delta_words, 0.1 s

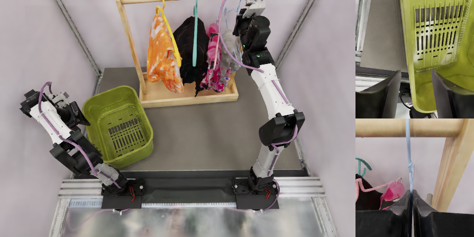R 227 494 745, -6 -13 99, 100 2 6, 4. L -457 764 406, 16 92 37, 87 -31 38, 49. Camera 973, -3 87 49, 100 4 0

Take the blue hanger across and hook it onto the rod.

R left 15 up 7 tipaway 5 ccw 2 close 4 L right 0 open 2
